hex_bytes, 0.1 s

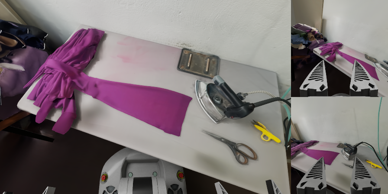R 247 352 -81, -3 35 94, 100 2 3, 119. L -270 356 -97, -3 35 94, 95 -29 14, 119. Base. Camera 552, 2 92 39, 100 -2 0

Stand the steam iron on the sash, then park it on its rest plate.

80080080080080080002980080080080080080003384080F800
